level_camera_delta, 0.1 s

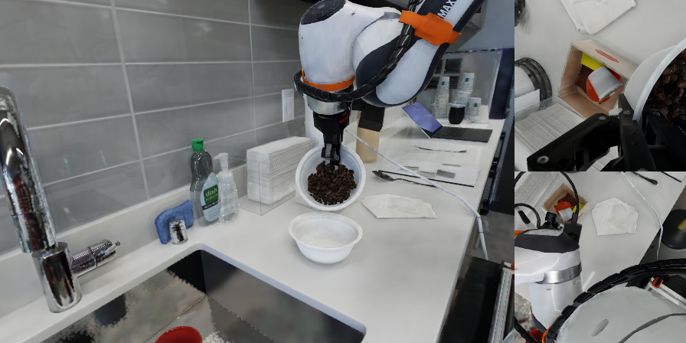R 177 208 674, 22 84 49, -36 54 -76, 7. Camera 385, -1 32 95, 100 5 0

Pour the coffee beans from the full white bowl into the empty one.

R500488484518500491501
